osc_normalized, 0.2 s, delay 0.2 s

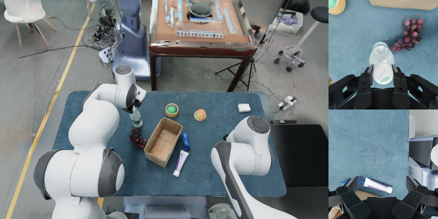R 326 -246 303, -2 1 -100, -100 1 2, 85. L 592 231 213, -1 0 -100, -95 31 1, 31. Camera 71 35 1136, 50 1 -87, 7 -100 3

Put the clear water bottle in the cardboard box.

[0.000, 0.000, 0.000, 0.000, 0.000, 0.000, -1.00, -0.003, 0.001, 0.061, 0.000, 0.000, 0.000, 0.99]
